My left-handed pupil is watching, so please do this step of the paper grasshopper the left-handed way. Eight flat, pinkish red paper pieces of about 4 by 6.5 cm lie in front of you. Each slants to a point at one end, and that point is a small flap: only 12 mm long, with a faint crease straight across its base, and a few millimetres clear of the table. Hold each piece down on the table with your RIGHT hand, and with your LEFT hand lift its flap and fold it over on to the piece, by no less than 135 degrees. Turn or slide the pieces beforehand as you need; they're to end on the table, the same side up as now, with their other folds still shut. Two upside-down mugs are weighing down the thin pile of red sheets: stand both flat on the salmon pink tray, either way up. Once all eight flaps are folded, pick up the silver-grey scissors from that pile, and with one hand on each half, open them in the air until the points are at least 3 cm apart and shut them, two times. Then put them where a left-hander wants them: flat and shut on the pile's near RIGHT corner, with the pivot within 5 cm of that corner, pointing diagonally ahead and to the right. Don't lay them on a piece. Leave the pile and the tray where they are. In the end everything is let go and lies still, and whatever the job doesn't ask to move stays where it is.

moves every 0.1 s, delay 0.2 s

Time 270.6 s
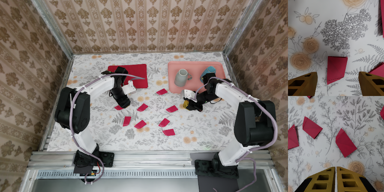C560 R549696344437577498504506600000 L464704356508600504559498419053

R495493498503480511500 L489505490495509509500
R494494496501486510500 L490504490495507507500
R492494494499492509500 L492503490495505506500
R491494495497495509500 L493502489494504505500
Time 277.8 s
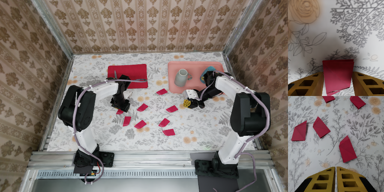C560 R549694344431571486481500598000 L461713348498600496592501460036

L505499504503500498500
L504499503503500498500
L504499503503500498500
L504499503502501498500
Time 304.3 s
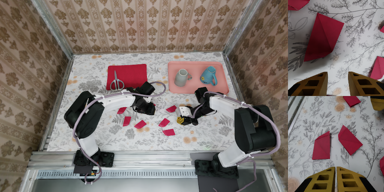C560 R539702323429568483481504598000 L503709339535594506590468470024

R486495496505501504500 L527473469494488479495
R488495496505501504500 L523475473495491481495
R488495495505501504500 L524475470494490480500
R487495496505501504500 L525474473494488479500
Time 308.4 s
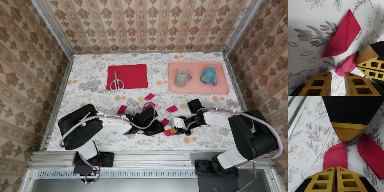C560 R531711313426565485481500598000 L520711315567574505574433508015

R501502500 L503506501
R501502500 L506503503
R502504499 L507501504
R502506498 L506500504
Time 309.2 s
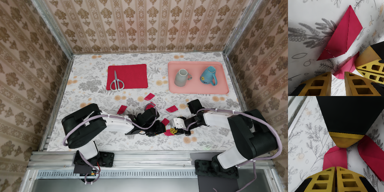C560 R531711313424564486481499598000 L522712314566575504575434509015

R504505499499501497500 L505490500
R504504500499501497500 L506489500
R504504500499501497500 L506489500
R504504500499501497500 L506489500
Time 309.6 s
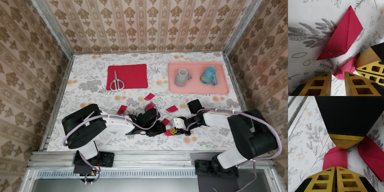C560 R531711313424564486481499598000 L522712314564576505576435509015

R503504500499501497500 L506489500
R503504500499501497500 L506490500
R503504500499501497500 L506490500502501497500
R503504500499501497500 L505490500502501497500
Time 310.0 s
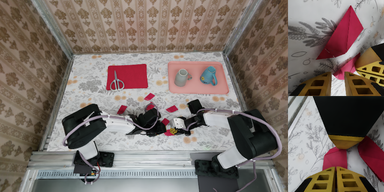C560 R531711313424564486481499598000 L522712314563577506577437510015

R503503500499501497500 L505490500501501497500
R503503500 L505490500501501497500
R503503500 L505491501501501497500
R503503500 L505493501501500497500
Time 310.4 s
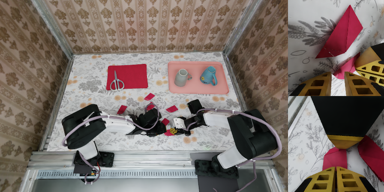C560 R531712313424564486481499598000 L522712314563578506577437509015

R503503500 L502497502
R503503499 L498502502
R503503499 L494507500
R502502499 L492510500498499503500
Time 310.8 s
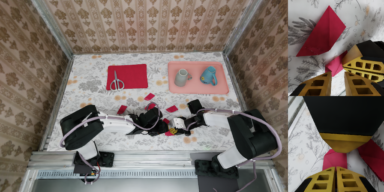C560 R531712313424564486481499598000 L525708314567574507574433507015

R502502499 L492510500498499503500
R502502499 L492510499498499503500
R502502499 L493510498499500503500
R502502499 L493510499499500503500
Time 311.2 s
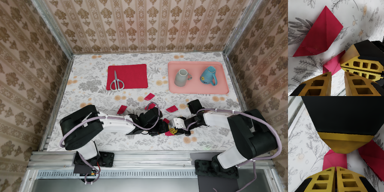C560 R531712313424564486481499598000 L526707314567574507573432507015

R502502499 L494508499499500503500
R502502499 L495507500
R502502499 L496505500
R502502499 L496505500
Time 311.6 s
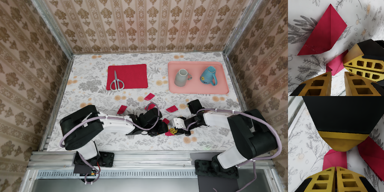C560 R531712313424564486481500598000 L525708314567574506574433507015

R502502499 L497505500
R502502499 L498504500
R502502499 L498504499
R502501500 L498504499
R502500500 L498504499
L498504499
L498503499
L499502499
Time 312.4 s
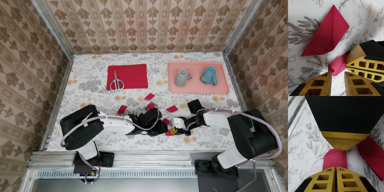C560 R531712313425564486481500598000 L524709314566575506574433508015

hold
hold
hold
hold
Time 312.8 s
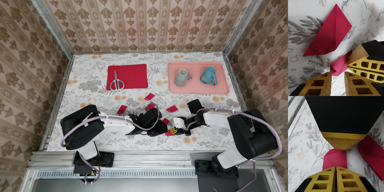C560 R531712313425565485481500598000 L524710314566575506575434508015

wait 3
R501501499 L504499501
R501502499 L507498502
R501503499 L509498502
R501503499 L511495502
R501504498 L514492503
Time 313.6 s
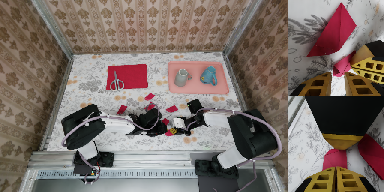C560 R531712313425565485481501598000 L523711313564577505576436508015

R501504498 L514493504
R501504498 L514495504501499497500
R501503499 L515496504501499497500
R501503499 L514497504501499497500
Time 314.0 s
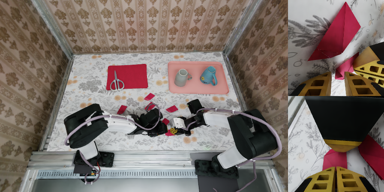C560 R531712313425565485481500598000 L524712314563577505577437509015

R501502499 L514498503501499497500
R500502499 L514498503502499497500
R500501499 L515499503502499497500
L514499503501499497500
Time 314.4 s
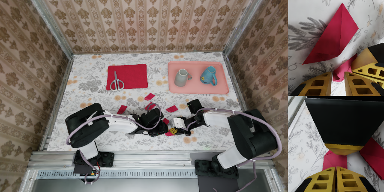C560 R531712313425565485481501598000 L525712314564577505577436509015

R500500500 L514499503502499497500
L514499503502499497500
R500499500 L514500503502499497500
R500495500 L514500503502499497500
R499490500 L514499503502499497500
R501485501 L513499503502499497500
R502479501 L512498502
R501476501501499504500 L510497502
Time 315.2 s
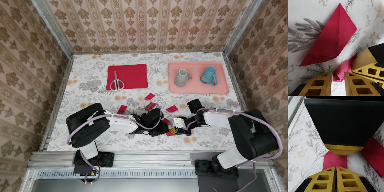C560 R532712313427567486482502598000 L526712314564577505576436508015

R499473502503498506500 L507497501
R495473506505498509500 L506489501
R491474509507497511500 L507483501
R488475510508497512500 L507482501
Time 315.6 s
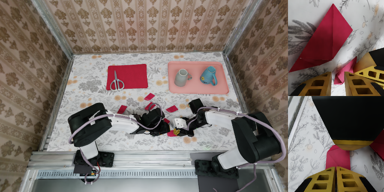C560 R536711311432572483484508598000 L527712315565576505575435508014

R487476510508497512500 L503480501
R486476511508497512500 L498479502
R486475512508497513500 L496478502501498498500
R486477510507497512500 L496475503502498497500
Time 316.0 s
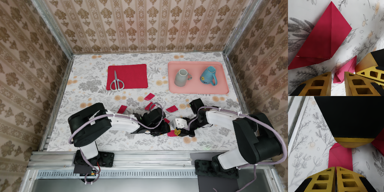C560 R536711311433572483484509598000 L527712314564577504577436508014

R488482505504498511500 L495475504502498496500
R490488501502498509500 L493477503502498497500
R492492500500499508500 L491480503502498497500
R494494501500499506500 L492484503502498498500
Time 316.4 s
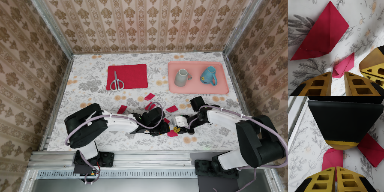C560 R535707313430570486482502598000 L526709314564577504577436508014

R496497501501500504500 L493487503
R498499502 L495487504
L496487504502498498500
L496487504502498498500
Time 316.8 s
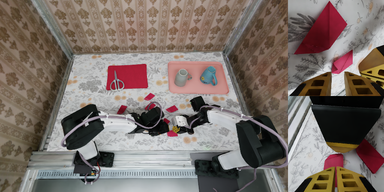C560 R533705313426565485481501598000 L525708313564577504576436508014

R501502499 L496487505502498498500
R501502499 L497488505502499498500
R501502498 L498493504
R501502498 L499499501
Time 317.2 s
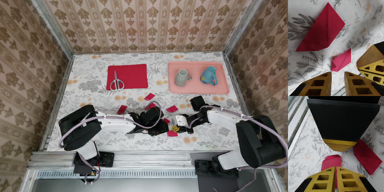C560 R532704314425565486480499598000 L525706314565576505576435508014

R502502498
R502502498
R501502498
R501502497
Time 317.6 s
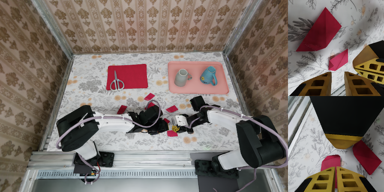C560 R533704314425565486481499598000 L524705314565576505575434508014

R501502498
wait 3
R502499499 L491494500
R504497499 L483488501
R505496499 L478494502
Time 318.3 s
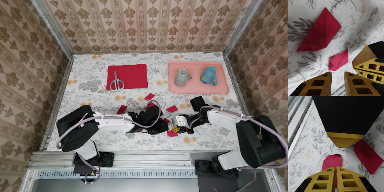C560 R533705314425565486481499598000 L524705314565576505575435508014

R506496498 L481501503
R505497496 L486509500
R503501496 L497510498
R502504497 L508504500499502496500
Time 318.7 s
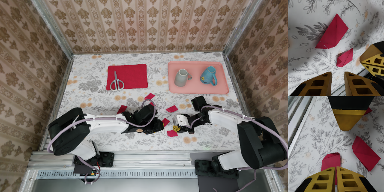C560 R534704314425565487482499598000 L517704315564577507576436508014

R502506497 L513503501499502495500
R502508497 L514506500499502496500
R501509497 L512507499499502497500
R501510499 L513505499499502497500
